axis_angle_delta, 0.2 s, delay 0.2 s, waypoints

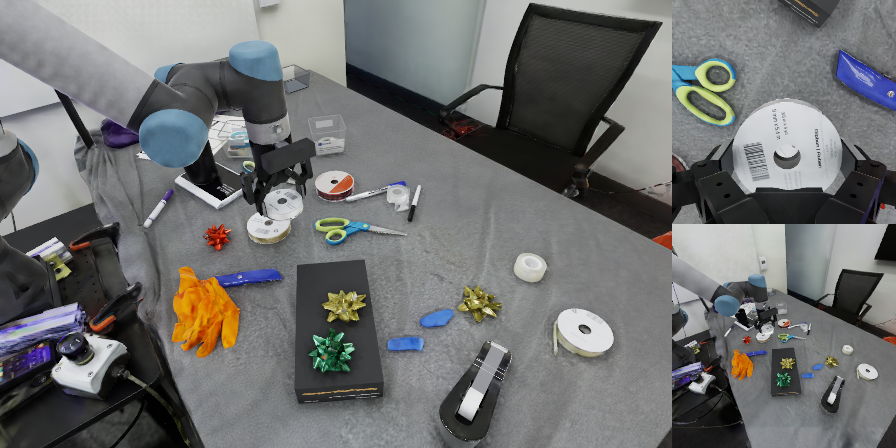R 513 -151 116, 0 0 -100, -100 0 0, 79. Camera 271 -725 601, 40 63 -67, 82 -58 -5

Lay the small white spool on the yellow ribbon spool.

position: -1.2 7.0 -6.0; rotation: -0.03 0.00 1.00 3.1; gripper: 4.2
